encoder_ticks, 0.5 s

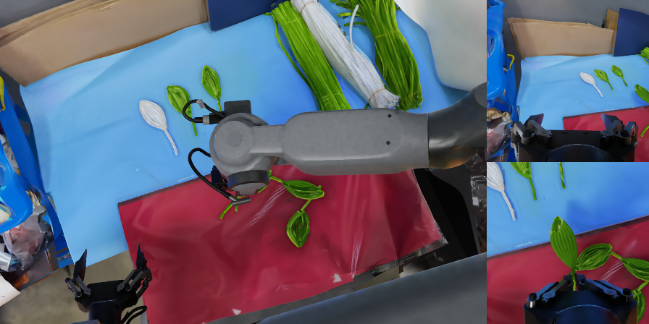R joints -12 61 -61 93 139 -10 69, 348 -37 71, 1 5 -100, -17 -98 -5, 5. L joints 114 -72 -26 -123 -13 14 -3, 286 194 162, 79 -15 -59, -15 -99 4, 88. Camera 123 14 1188, 23 -7 -97, -28 -96 0
1914,2738,1356,3110,3625,1938,2836,5,3342,1224,1753,650,1899,2204,2009,88

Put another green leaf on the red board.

1836,2736,1288,3212,3529,2027,2824,0,3342,1224,1753,650,1899,2204,2009,88
